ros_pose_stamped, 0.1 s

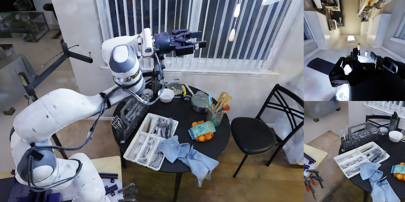R 145 -500 1074, -15 -98 13, 99 -15 0, 70. Camera -482 -216 1399, 72 -12 -68, -17 -99 0
pose: {position: {x: 0.1449, y: -0.4999, z: 1.0741}, orientation: {x: 0.501, y: 0.430, z: -0.569, w: 0.490}}
gripper: {position: 0.0704}

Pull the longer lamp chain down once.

pose: {position: {x: 0.1464, y: -0.4959, z: 1.0719}, orientation: {x: 0.499, y: 0.428, z: -0.572, w: 0.490}}
gripper: {position: 0.0701}
